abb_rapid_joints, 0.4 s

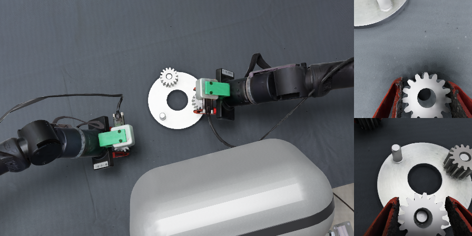R joints 5 134 -58 -46 -34 11, 355 -65 45, 22 72 -66, 96 -27 2, 42. L joints -9 131 -59 17 48 29, 310 131 18, -6 -57 -82, -99 10 0, 42. Camera 156 44 1018, 18 -5 -98, -26 -96 0
T_ROB_R: MoveAbsJ [5.3,133.9,-57.7,-46.1,-33.9,10.5], vmax, fine, tool0;
T_ROB_R: g_MoveTo 41.5;
T_ROB_L: MoveAbsJ [-8.8,130.8,-59.1,16.6,47.8,28.9], vmax, fine, tool0;
T_ROB_L: g_MoveTo 41.9;

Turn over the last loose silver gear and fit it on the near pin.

T_ROB_R: MoveAbsJ [5.6,136.9,-59.7,-43.8,-39.6,9.8], vmax, fine, tool0;
T_ROB_R: g_MoveTo 29.5;
T_ROB_L: g_MoveTo 29.9;
